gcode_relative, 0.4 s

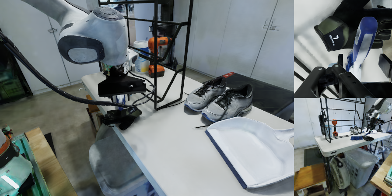R 436 -122 102, 20 30 -93, -83 55 0, 62. Camera 144 -593 440, 58 62 -53, 72 -70 -2

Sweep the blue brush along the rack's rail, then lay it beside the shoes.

G91 G1 X1.4 Y3.1 Z-9.4 A0.0 B0.0 C0.0 S62.1
